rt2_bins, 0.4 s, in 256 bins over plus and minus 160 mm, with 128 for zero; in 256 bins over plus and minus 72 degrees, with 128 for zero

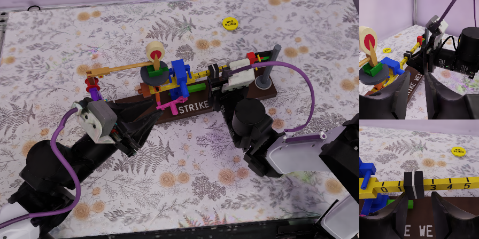R 377 -98 127, 98 19 -4, 19 -98 1, 33. L 234 55 264, 60 -78 18, -80 -60 1, 20. Camera -47 19 813, 42 -2 -91, -7 -100 -1

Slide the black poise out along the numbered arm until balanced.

0 128 124 128 128 128 128 159 128 128 128 128 128 128 196
